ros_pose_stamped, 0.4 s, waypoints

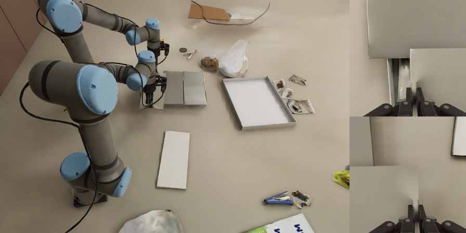R 337 63 119, 0 -1 -100, -25 -97 1, 9. L 413 366 121, 0 0 -100, -24 -97 0, 9. Camera 280 -787 977, 15 64 -75, 98 -22 0
right_pose: {position: {x: 0.3368, y: 0.0627, z: 0.1186}, orientation: {x: 0.992, y: -0.125, z: -0.001, w: 0.003}}
right_gripper: {position: 0.0092}
left_pose: {position: {x: 0.4130, y: 0.3655, z: 0.1208}, orientation: {x: -0.992, y: 0.123, z: 0.001, w: 0.000}}
left_gripper: {position: 0.0090}

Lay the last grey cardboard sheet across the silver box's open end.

right_pose: {position: {x: 0.3340, y: 0.1217, z: 0.1143}, orientation: {x: 0.993, y: -0.117, z: -0.001, w: 0.003}}
right_gripper: {position: 0.0000}
left_pose: {position: {x: 0.4069, y: 0.4241, z: 0.1169}, orientation: {x: -0.993, y: 0.117, z: 0.001, w: 0.000}}
left_gripper: {position: 0.0000}
